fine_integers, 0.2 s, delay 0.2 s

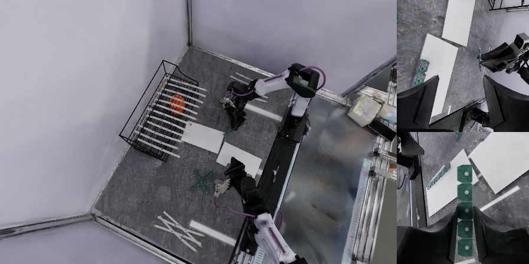R 285 -131 72, 7 94 -32, 69 -28 -67, 23. L 223 76 121, 74 -46 -49, 23 -51 83, 70. Camera 305 291 1142, 12 -28 -95, -91 -42 1
28508,-13108,7208,-18184,-6866,-5791,2319,22281,7614,12094,20604,7449,7845,7016

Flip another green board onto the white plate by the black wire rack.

29880,-9386,12242,-17331,-2897,-6333,0,25460,5444,16925,16565,8598,5276,7920
